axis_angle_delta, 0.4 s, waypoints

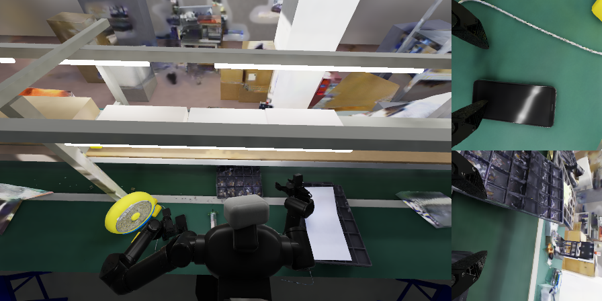R 483 -332 226, 78 22 -59, 27 -96 -1, 92. L 154 402 3, 0 0 -100, 39 -92 0, 92. Camera -111 77 1307, 62 -1 -78, 1 -100 2

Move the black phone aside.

left position: 3.1 -1.3 2.2; rotation: -0.04 0.11 -0.99 1.5
